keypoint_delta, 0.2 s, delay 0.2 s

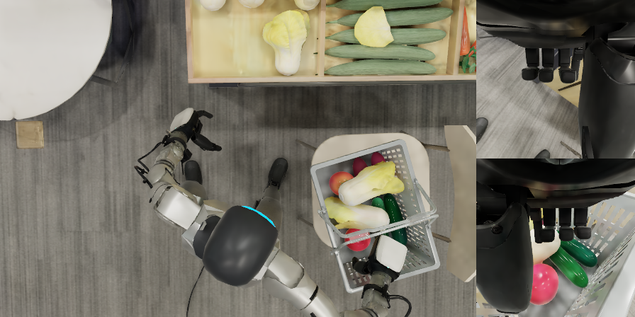R 339 1398 -353, -44 87 21, 54 8 84, 82, tips -60 60 185, -64 156 191, -53 90 120, -71 98 115, -89 105 108. L -115 1577 -19, 79 61 -7, 26 -43 -86, 107, tips -27 -42 191, -29 -165 198, -30 -90 129, -51 -94 125, -70 -101 123. Camera 1731, -2 100 -7, 100 2 0

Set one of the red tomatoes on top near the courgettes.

R506501497498501500515502507t500500500i500499500 L500500500
